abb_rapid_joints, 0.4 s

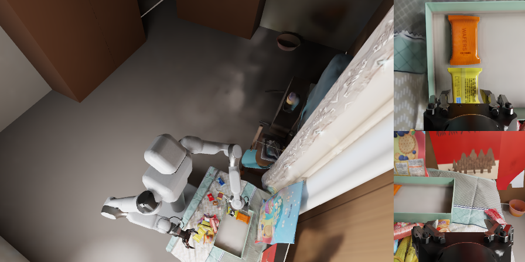R joints -113 72 28 123 11 -14 5, 302 -214 163, 81 10 -57, 13 -99 1, 88. L joints 1 -59 66 -80 -142 26 -61, 440 116 57, 1 -1 -100, 9 -100 1, 56. Camera 367 -347 1858, -25 47 -84, 88 47 0
T_ROB_R: MoveAbsJ [-113.4,72.3,28.1,122.8,11.3,-14.2,4.5], vmax, fine, tool0;
T_ROB_R: g_MoveTo 87.8;
T_ROB_L: MoveAbsJ [0.8,-59.3,66.5,-80.1,-142.4,25.7,-60.7], vmax, fine, tool0;
T_ROB_L: g_MoveTo 56.4;

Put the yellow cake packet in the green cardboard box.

T_ROB_L: MoveAbsJ [3.1,-61.7,67.5,-75.3,-139.9,26.0,-57.5], vmax, fine, tool0;
T_ROB_L: g_MoveTo 56.1;
